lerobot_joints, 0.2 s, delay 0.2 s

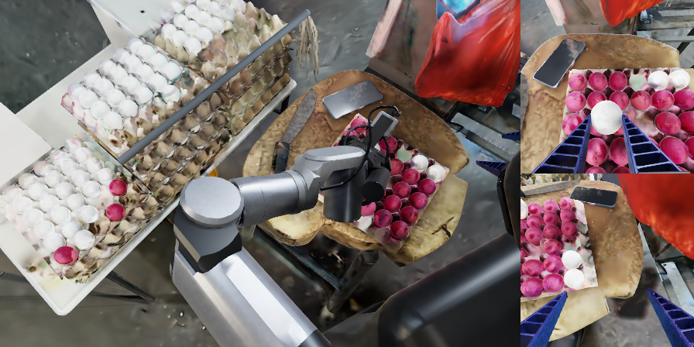R joints 90 -79 -41 -136 -34 0 -55, 228 -402 260, 68 18 -71, 26 -97 0, 103. L joints -85 35 -91 -108 29 36 28, 360 -155 240, 34 -68 -65, -90 -44 0, 40. Camera 128 256 984, 36 -18 -91, -44 -90 0
{"right_j1.pos": 89.7, "right_j2.pos": -78.7, "right_j3.pos": -41.1, "right_j4.pos": -136.2, "right_j5.pos": -34.5, "right_j6.pos": -0.1, "right_j7.pos": -54.5, "right_grip.pos": 100, "left_j1.pos": -85.4, "left_j2.pos": 35.1, "left_j3.pos": -91.4, "left_j4.pos": -107.6, "left_j5.pos": 29.4, "left_j6.pos": 36.3, "left_j7.pos": 28.5, "left_grip.pos": 39}

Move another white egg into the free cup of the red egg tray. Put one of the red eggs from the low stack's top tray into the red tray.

{"right_j1.pos": 89.7, "right_j2.pos": -78.7, "right_j3.pos": -41.1, "right_j4.pos": -136.2, "right_j5.pos": -34.5, "right_j6.pos": -0.1, "right_j7.pos": -54.5, "right_grip.pos": 100, "left_j1.pos": -77.3, "left_j2.pos": 56.3, "left_j3.pos": -91.2, "left_j4.pos": -120.7, "left_j5.pos": 22.3, "left_j6.pos": 34.2, "left_j7.pos": 26.0, "left_grip.pos": 33}
